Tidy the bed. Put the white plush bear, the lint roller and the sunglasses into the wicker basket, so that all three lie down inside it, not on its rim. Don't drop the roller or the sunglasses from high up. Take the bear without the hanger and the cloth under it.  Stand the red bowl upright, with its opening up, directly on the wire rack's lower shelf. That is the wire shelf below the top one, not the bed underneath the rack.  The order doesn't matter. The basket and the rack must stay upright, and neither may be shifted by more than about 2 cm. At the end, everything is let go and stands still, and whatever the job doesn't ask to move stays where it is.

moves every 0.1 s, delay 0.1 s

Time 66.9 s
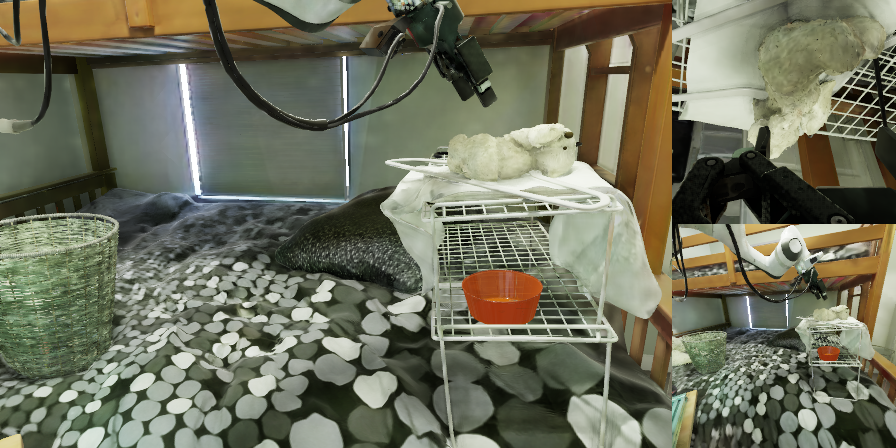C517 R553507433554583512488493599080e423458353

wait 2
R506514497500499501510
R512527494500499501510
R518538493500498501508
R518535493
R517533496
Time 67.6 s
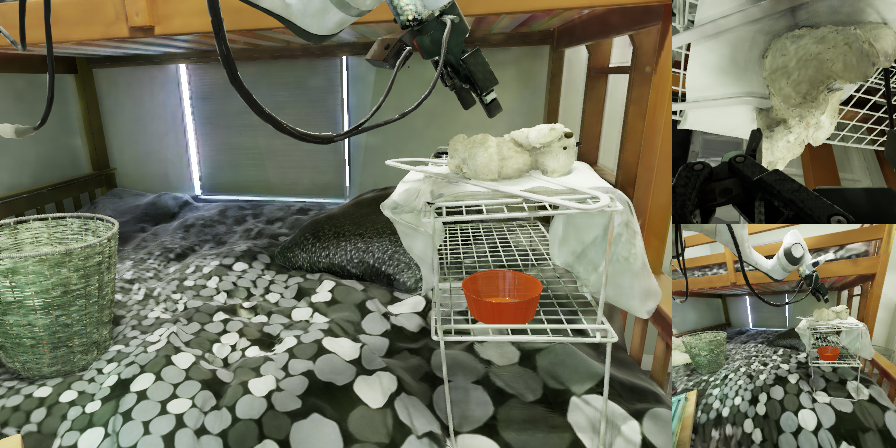C517 R556516432553584512488494599088e425459354

R514527499
R512523501
R510519502
R509516502
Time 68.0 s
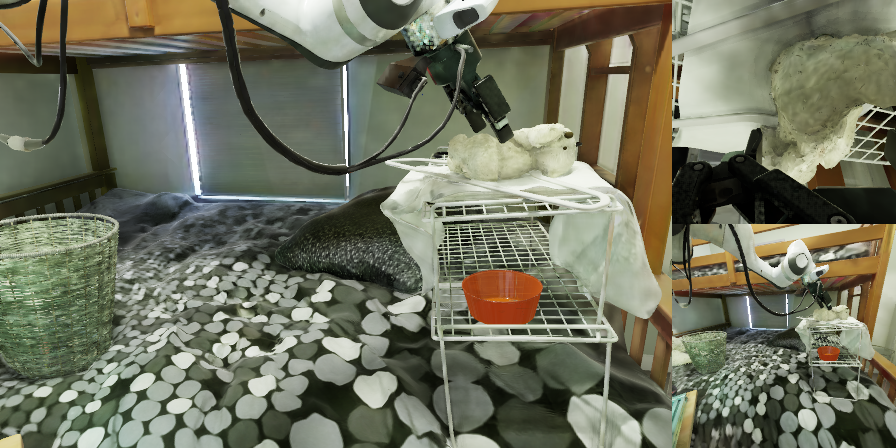C517 R559522432553584512487494599088e427461356

R509513501
R508511501
R509510501
R509510502
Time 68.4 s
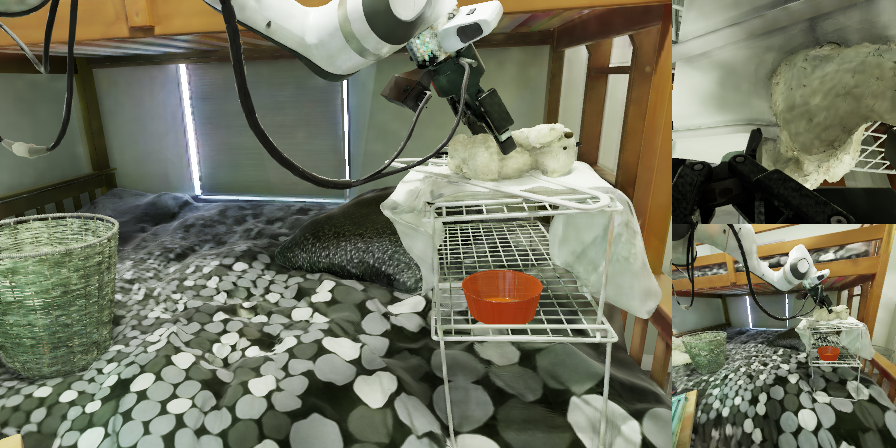C517 R560526432553584512487494599088e428463357

R509510502
R508507502
R507504502
R506502502
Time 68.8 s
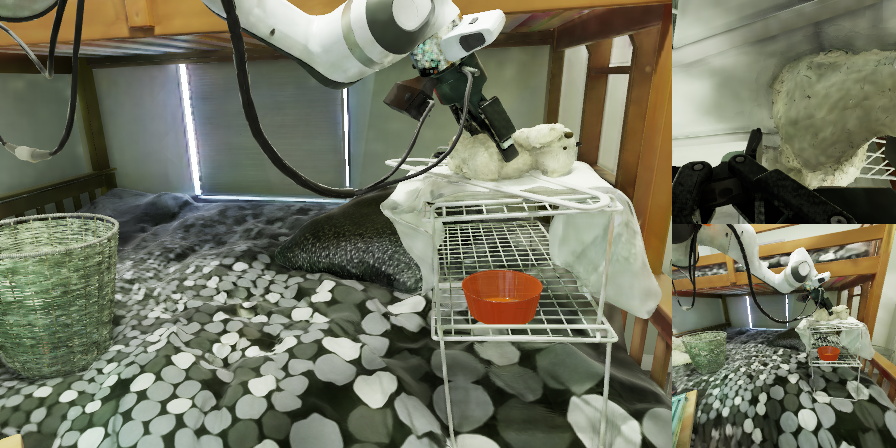C517 R561528432553584512487494599088e429464357

R506500502
R505500501
R503501501
R501501501
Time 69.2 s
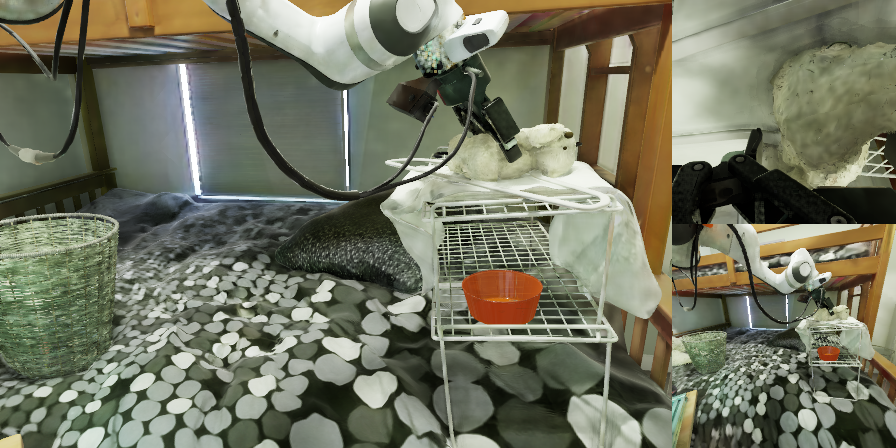C517 R563528432553584513487493599088e430464357

hold
hold
hold
hold
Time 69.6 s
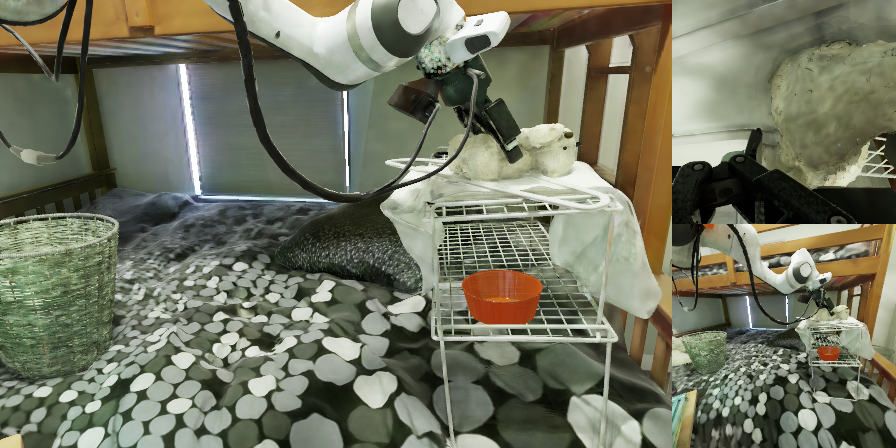C517 R563528433553584513487493599088e431465357

hold
hold
R499500499500500500460
R500499499500500500460
R499499499500500500460
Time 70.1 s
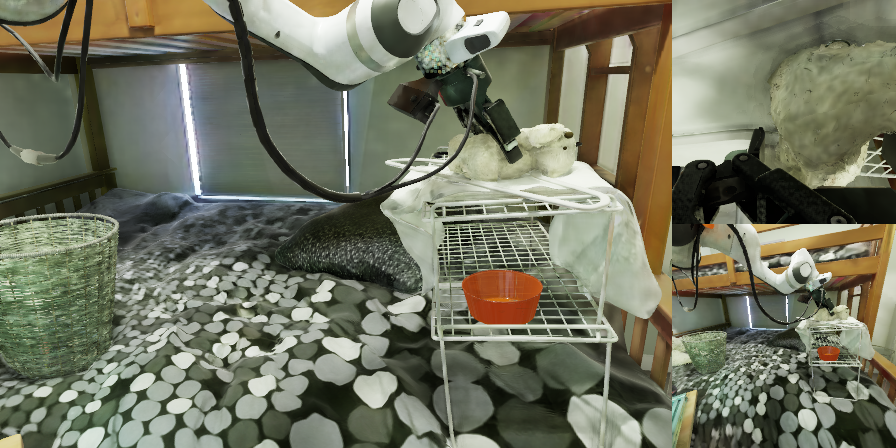C517 R563528433553584513487493599076e431465357

R499499500500500500460
R499499499500500500460
R499499499500500500460
R497486500500500500460
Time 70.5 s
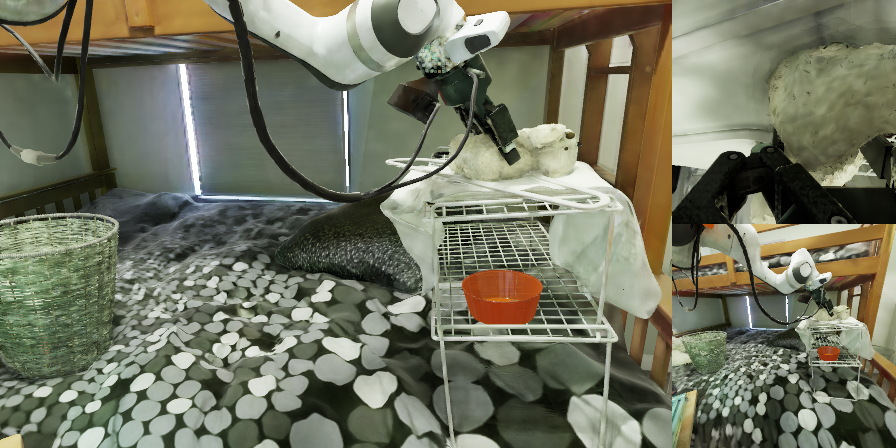C517 R563528433553584513487493599059e430465357

R494473500500500500460
R477454503500500501490
R459440505499499503490
R433448508498499505490
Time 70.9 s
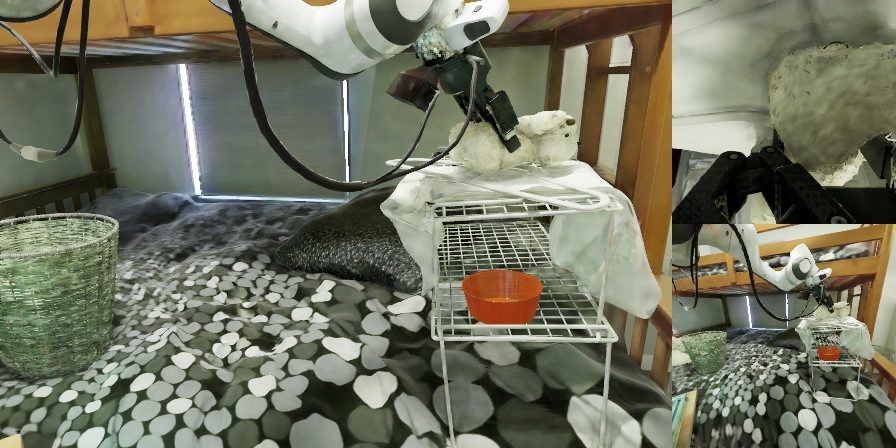C517 R561519434554583515486491599059e428462356

R415461510497499507490
R403482509497500507490
R399497505496501507490
R398505501496501507490
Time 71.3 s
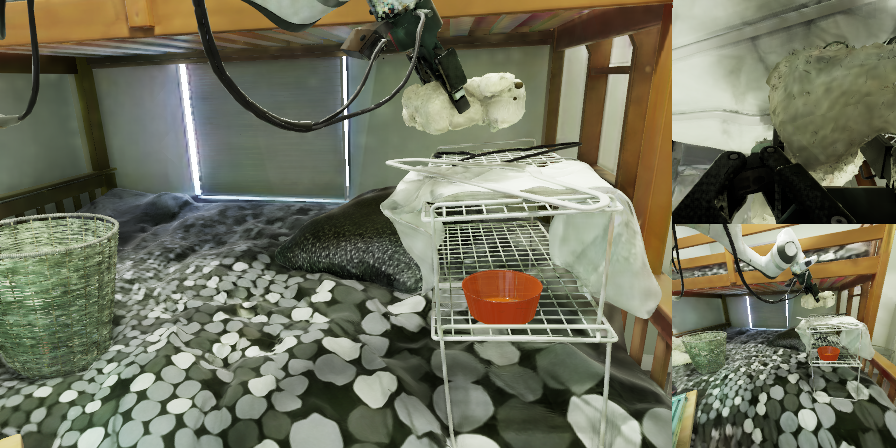C517 R538508442548586517482491598059e417454351

R398507499496501508490
R399507497496501508490
R401507496496501507490
R402508496496501507490
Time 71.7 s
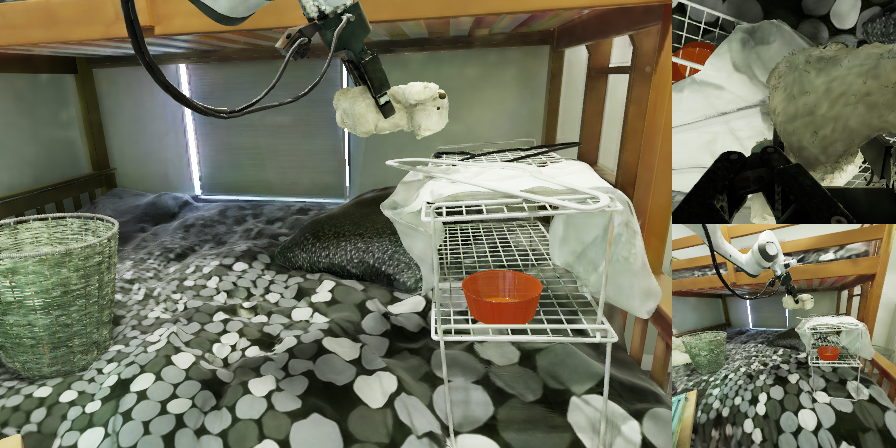C517 R506511448539590517480491598059e405447344

R404509496496501507490
R405511497496501508490
R407512498496501508490
R407512499496501509490
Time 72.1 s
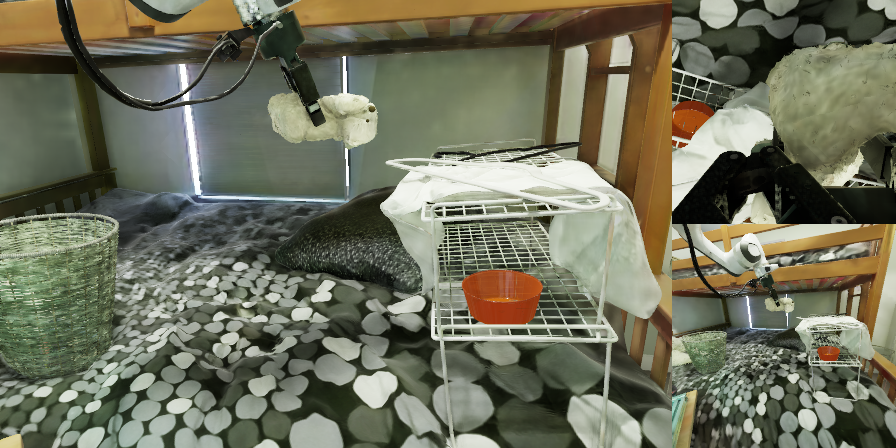C517 R478514452532594515477492597059e398445338

R407513500496501509490
R408513500497501510490
R409512501497502510490
R410512501497502510490
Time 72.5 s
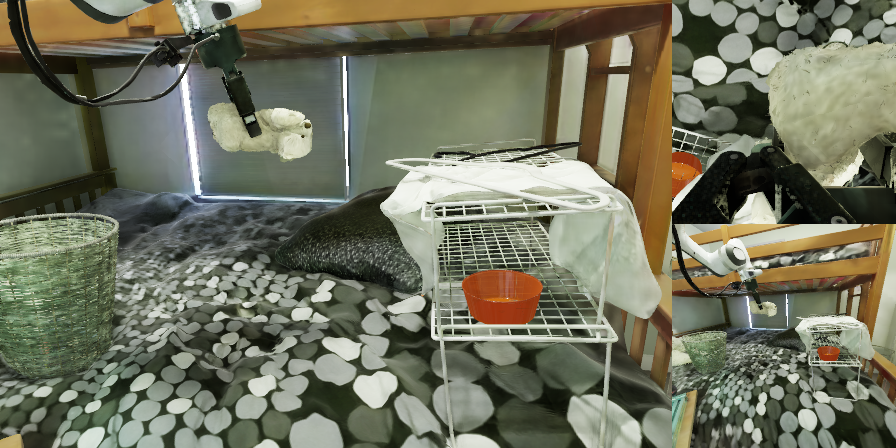C517 R454517456523596514475492597059e393443336

R411511502497501510490
R411511502496501510490
R411510502496501510490
R412508503496501511490
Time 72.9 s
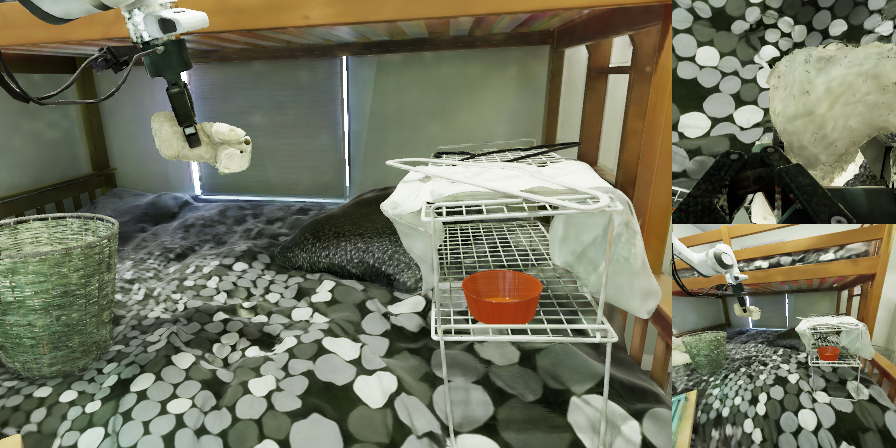C517 R426521460512598513473491596058e390443335

R412507504496501511490
R413507505496501512490
R413507507495500512490
R414506509495500513490
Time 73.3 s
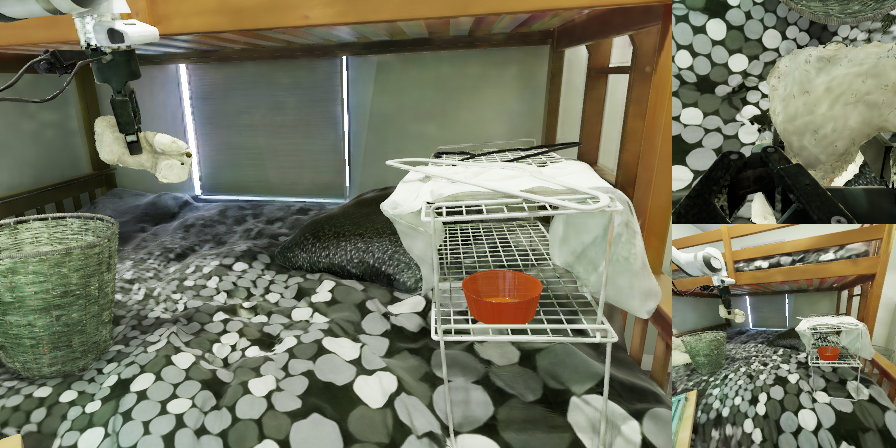C517 R399523463500599512471489595058e388443336

R414505512494500513490
R414503514494500514490
R414502515494499514490
R423501514494500513490
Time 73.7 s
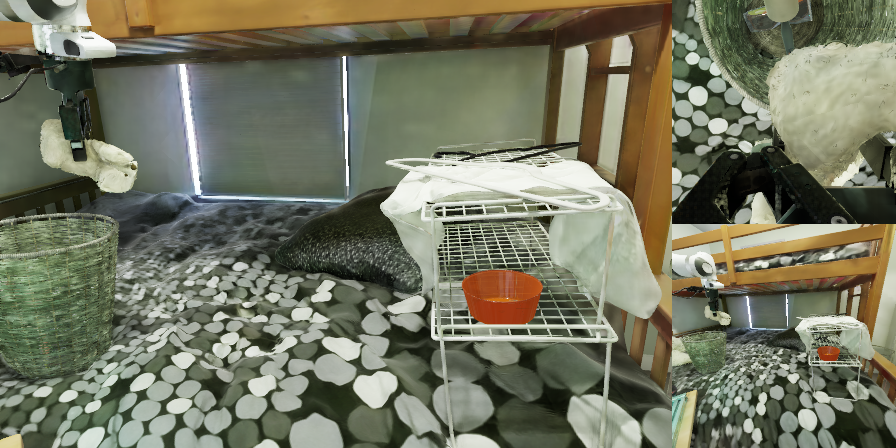C517 R372525466486599509468487594058e386444341

R434500513494500511490
R450500510494501509490
R463499508494501507490
R475499505495502505490
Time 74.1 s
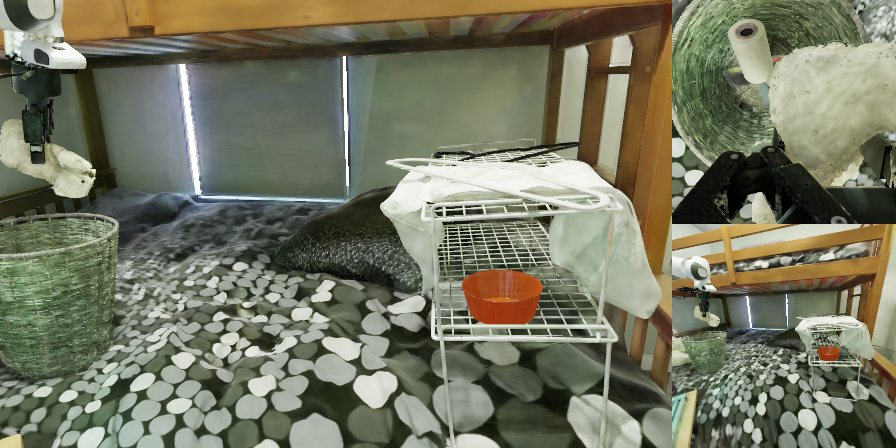C517 R353525470475597506466485593058e386446347

R483499502495502503490
R490498500496503502490
R494498498496503501490
R496498497496503501490
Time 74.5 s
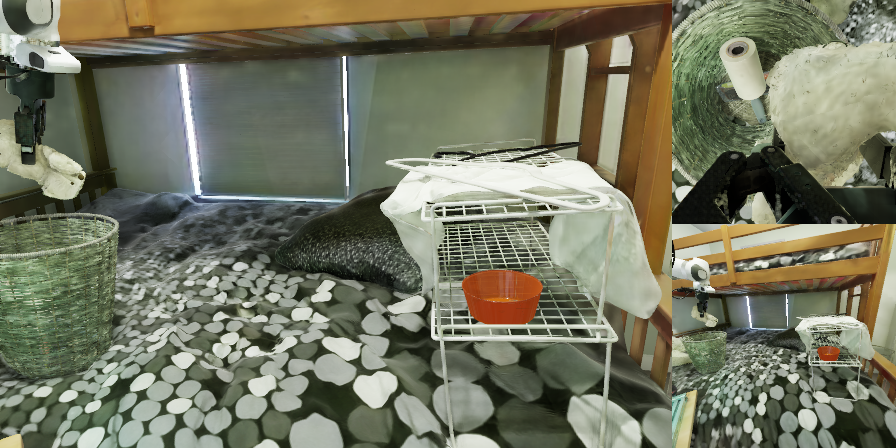C517 R350525471473596506466485593058e386447349

R497498497496503500490
R498498497496503500490
R498499497496503500490
R498499498497503500490
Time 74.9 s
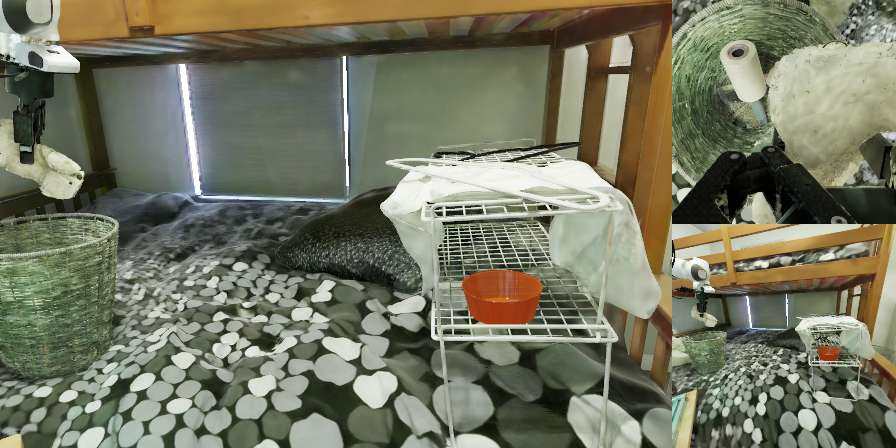C517 R349525470473596504468487594058e386447349

R499500499498502500490
hold
R502500500
R502500500
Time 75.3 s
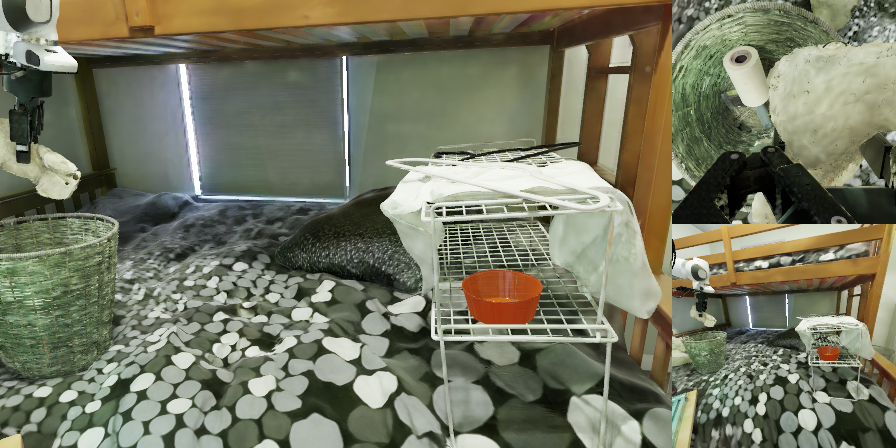C517 R349525470473596503469488594058e386447350

R502500500
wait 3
R501515499501501500490
R501530499502502500490
R502542499503503501490
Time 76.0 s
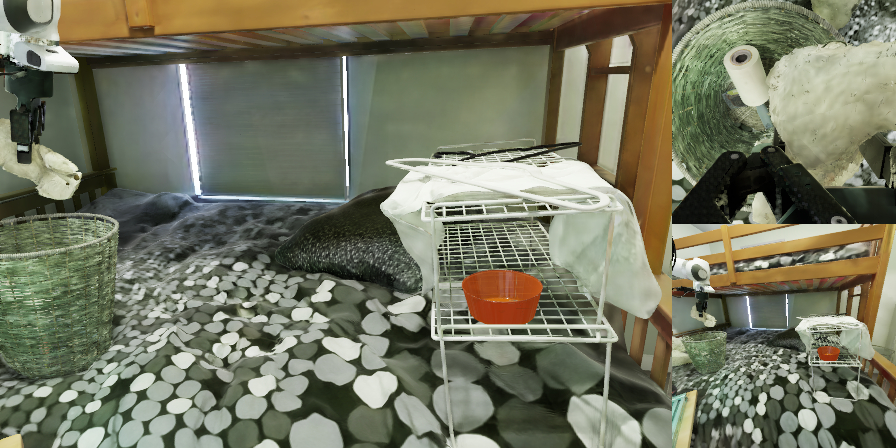C517 R349527470473596503469489595058e386447350

R501551498505504501490
R500553496505504502490
R499551493505503502490
R498549489505502502490
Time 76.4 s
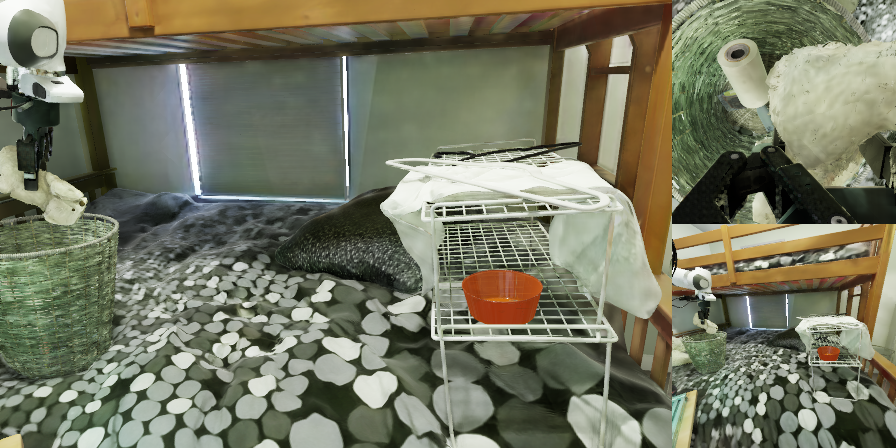C517 R350541470472596505474487596058e386448351

R498547486505501501490
R498545484505500501490
R498546485504500501490
R498548487504500501490
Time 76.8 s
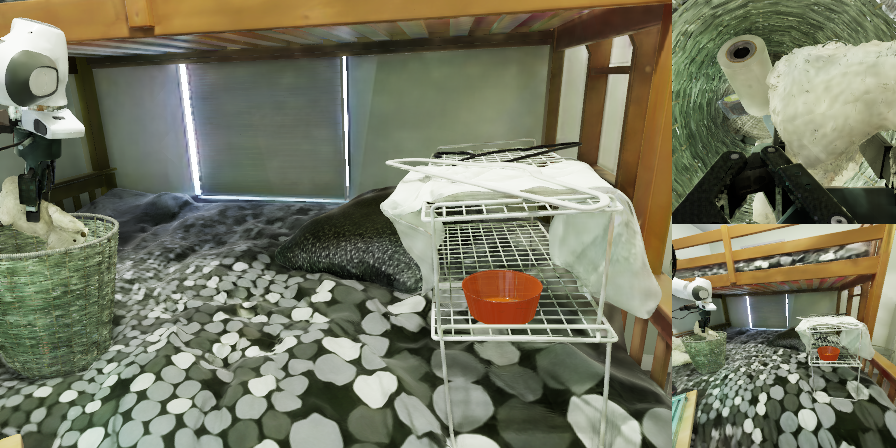C517 R349557465472596507475486596058e387448353

R499547490504499500490
R500549497504499500490
R501548503503499501490
R502545507503499501490
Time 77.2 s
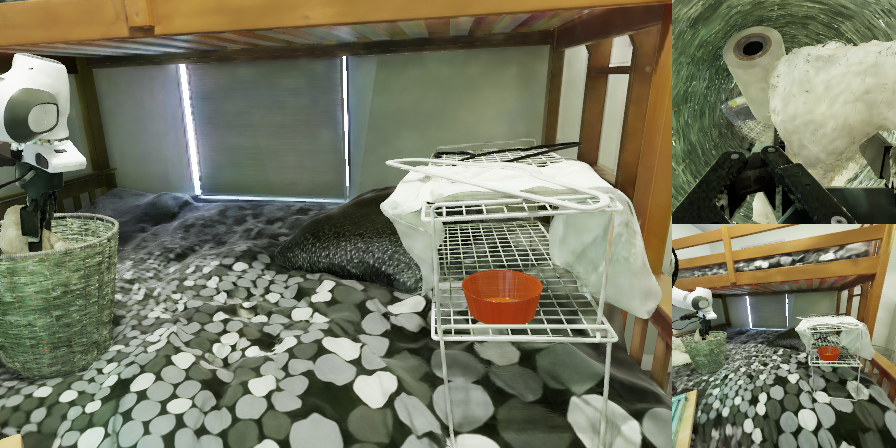C517 R349569464472596507476486596058e387450357

R502534508503498500490
R503528509504498500490
R504522511504498500490
R505519512504498499490
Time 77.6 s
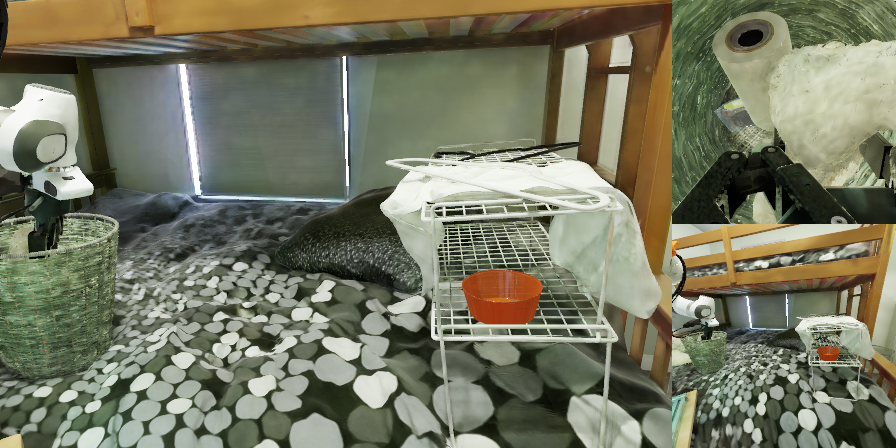C517 R349579465471595507476486596058e388453363

R505517512504498499490
R504515512504498499490
R504513510504498499490
R503511510503498499490
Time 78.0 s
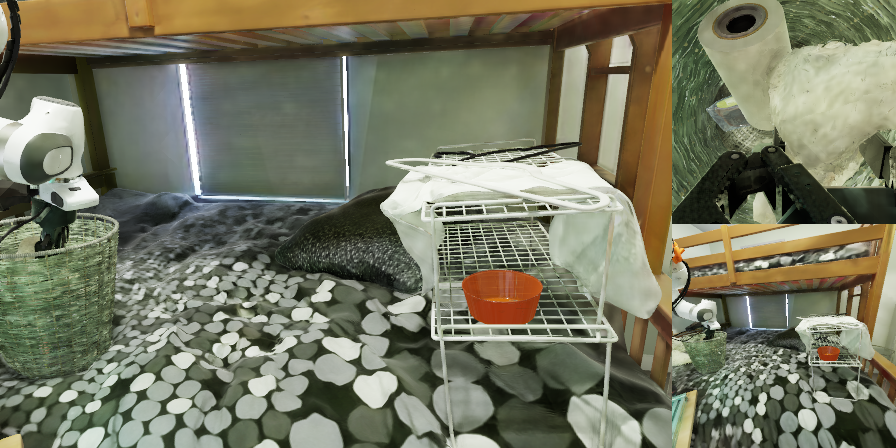C517 R350584467471595507477485596058e389456367

R503510509503498499490
R503510509504498499490
R503509509504498499490
R503507507504498498490
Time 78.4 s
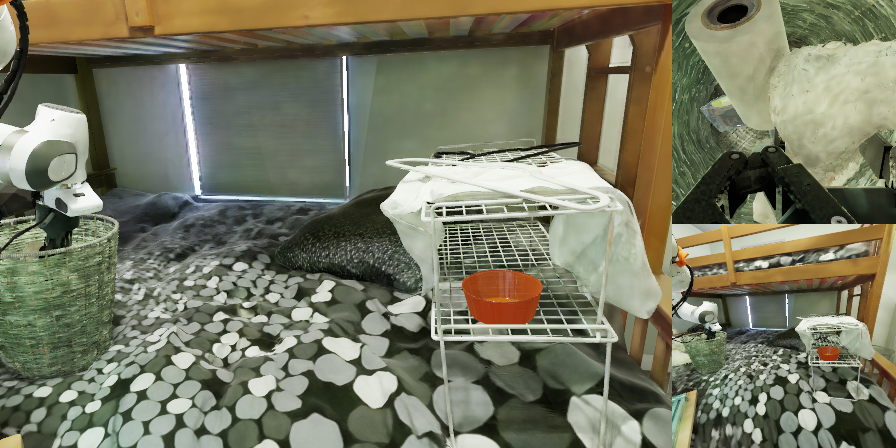C517 R350586468470595507477485596058e390457369

R503504506504498498490
R502502505504498498490
R502501504503498499490
R502501504503498499490
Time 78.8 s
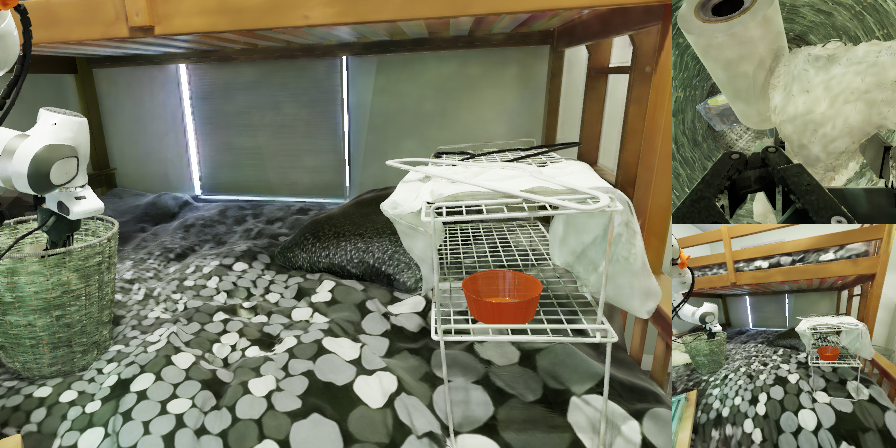C517 R350587469471595508476485596057e390458370

R502501504503498499490
R502501503503498499490
R502501502
hold
hold
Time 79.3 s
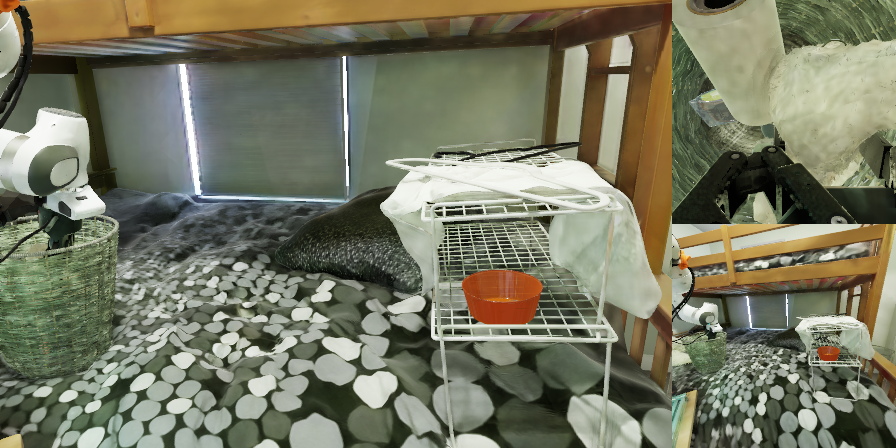C517 R350588470471595510475483595057e390458370

R501500498
R501499498
R501499498
R501499498
R501499498
R501499498
R501499498
R501498499500501500523
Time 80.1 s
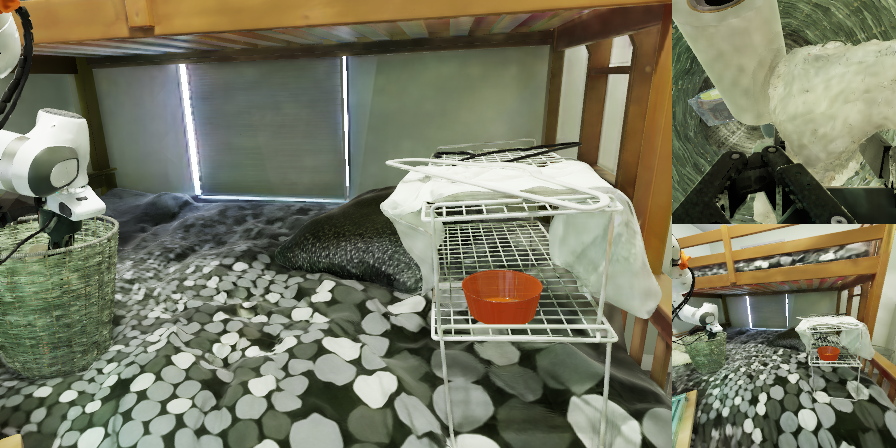C517 R350588470471595510474483595057e390458370

R500498499500501500523
R500498499500500500523
R500498498500500500516
R500498498500500500507
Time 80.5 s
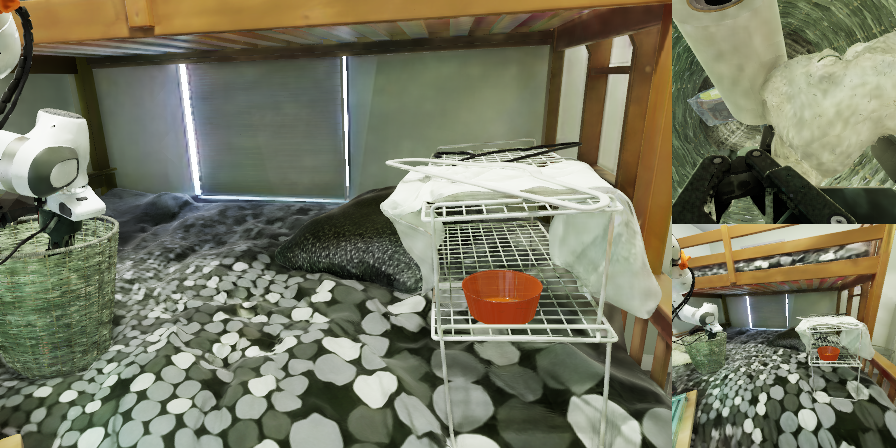C517 R350588470471595510474482595081e390458370

R500498498
hold
hold
hold
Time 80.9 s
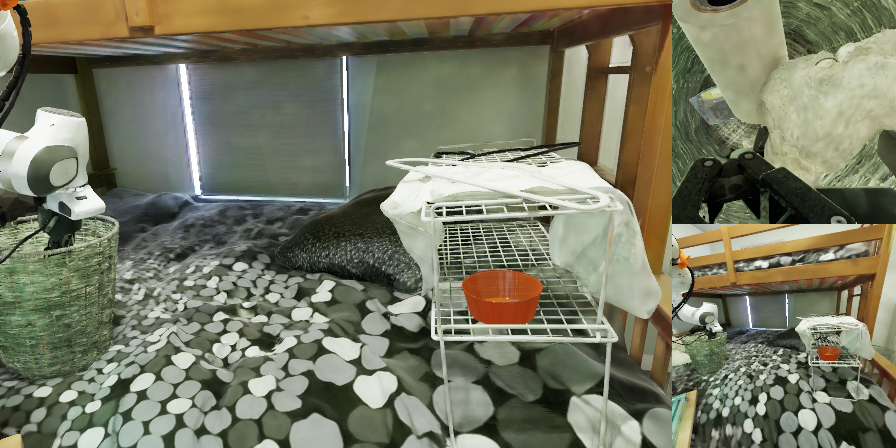C517 R351587470472595510474482595080e390458370

hold
hold
R498490496
R497479492
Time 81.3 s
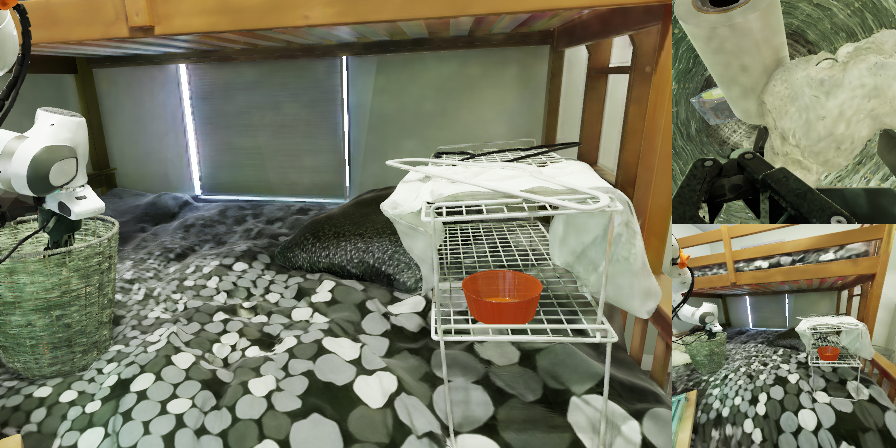C517 R351587469472595510474482595080e389457368

R495458485
R494441478
R494427479
R496420482498502501500
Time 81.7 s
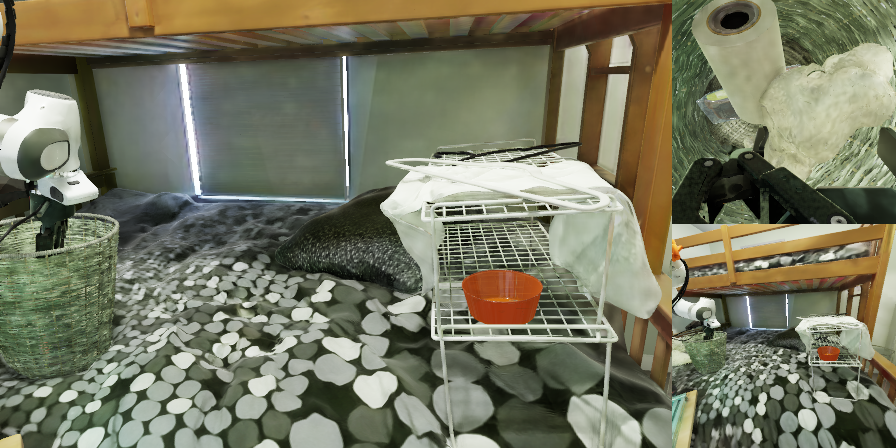C517 R349574467472595511473481594080e388452361

R499419493498502501500
R501422502497502501500
R500432510497502502500
R500442515497502502500
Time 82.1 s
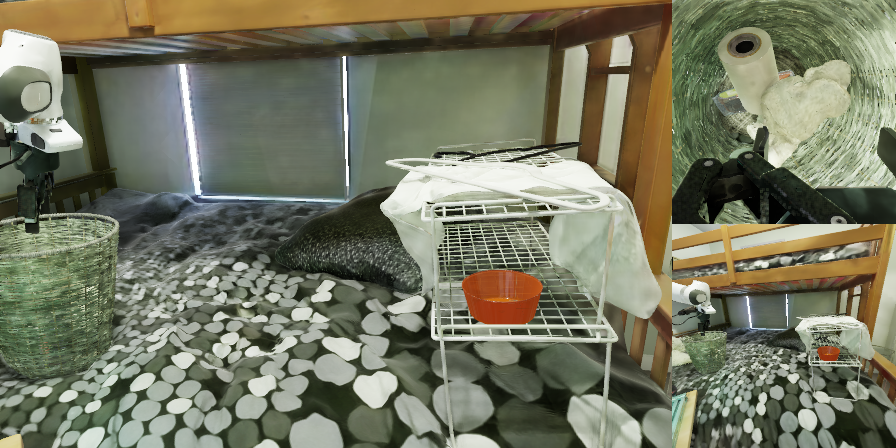C517 R350551466473596512473481594080e386447349

R500457515497501502500
R500469514497501502500
R500479511497501501500
R500486509497501501500
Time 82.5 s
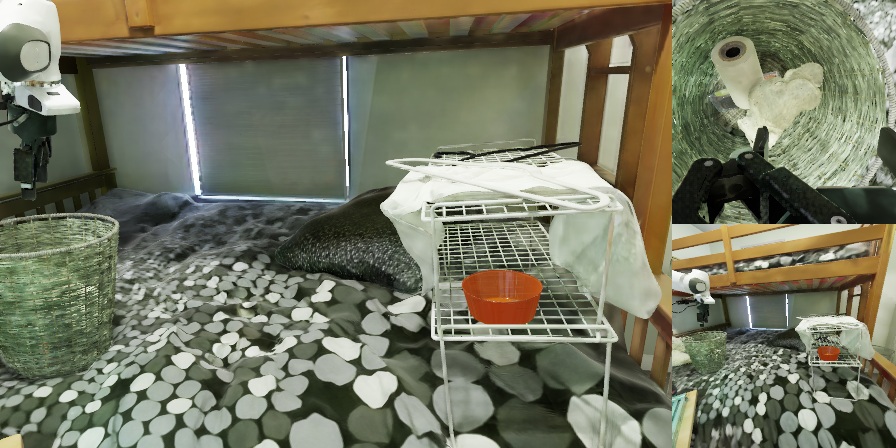C517 R350540469472595512474481595080e386446346

R500492507
R500496506
R500498505
R500499505
